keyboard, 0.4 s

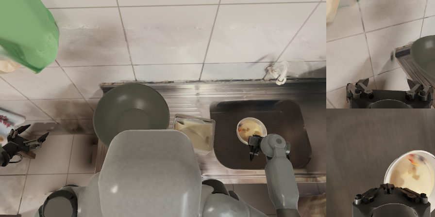R 492 1215 324, 6 96 26, 21 -27 94, 2. L -501 921 303, 29 59 75, 93 2 -38, 89. Camera 1293, 2 92 40, 100 -2 0

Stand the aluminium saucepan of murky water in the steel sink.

R> f8 x2
